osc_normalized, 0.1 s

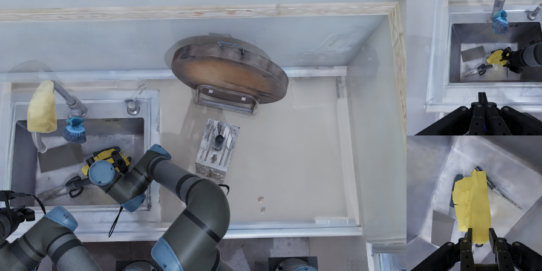R 377 418 -83, 12 22 -97, -84 -50 -22, 33. L 233 569 227, 34 0 -94, 0 -100 0, 0. Camera 109 41 1594, 24 0 -97, -2 -100 0

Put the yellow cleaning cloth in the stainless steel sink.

[0.000, 0.000, 0.000, 0.000, 0.000, 0.000, 1.00, 0.000, 0.000, 0.000, 0.000, 0.000, 0.000, 1.00]
